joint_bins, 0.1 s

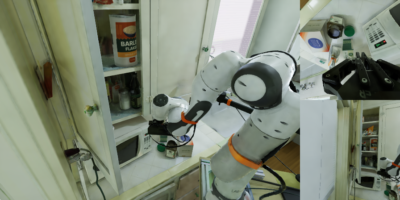R joints -47 -12 12 -156 -48 158 89, 361 -284 273, 8 -45 -89, 99 14 2, 7. Camera 234 466 940, 21 -83 -51, -97 -24 0

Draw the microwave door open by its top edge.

137 132 124 136 139 127 109 0
